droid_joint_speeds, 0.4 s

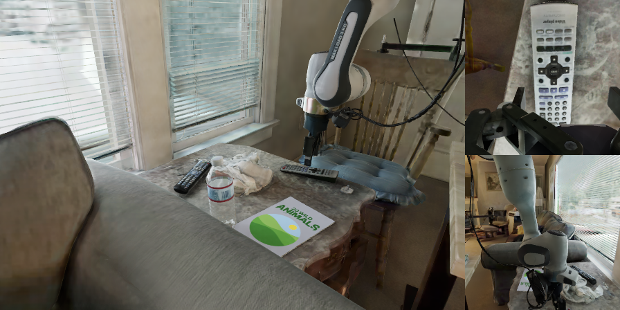R joints -11 46 -1 -125 2 171 -19, 502 -110 60, 0 0 -100, -11 99 0, 88. Camera 219 794 491, 50 -76 -41, -83 -55 1

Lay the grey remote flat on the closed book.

[-0.01, 0.00, 0.00, 0.00, -0.02, 0.00, 0.02, 0.00]
